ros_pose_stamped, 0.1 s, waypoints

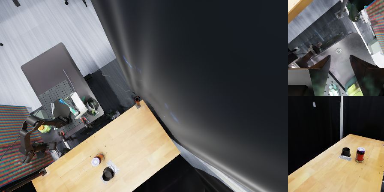R 115 -205 45, 1 -2 -100, -52 -86 2, 40. Camera 369 606 1264, -15 9 -98, 53 85 0
pose: {position: {x: 0.1147, y: -0.2052, z: 0.0450}, orientation: {x: 0.964, y: -0.267, z: 0.007, w: 0.010}}
gripper: {position: 0.0403}

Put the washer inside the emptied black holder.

pose: {position: {x: 0.1088, y: -0.2110, z: 0.0330}, orientation: {x: 0.961, y: -0.276, z: 0.007, w: 0.010}}
gripper: {position: 0.0405}
